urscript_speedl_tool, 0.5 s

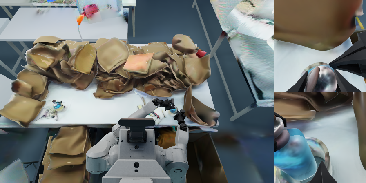R 408 1405 579, -2 41 91, 98 17 -6, 0. L 362 1351 612, 89 45 0, 1 -2 -100, 36. Camera 1497, 0 86 50, 100 0 0

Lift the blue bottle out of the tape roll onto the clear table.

speedl(in_tool([0.025, -0.004, -0.011, 0.00, 0.01, 0.00]), a=5) # right
rq_move(255) # right
speedl(in_tool([0.053, -0.010, -0.147, 0.18, -0.02, -0.07]), a=5) # left
rq_move(181) # left
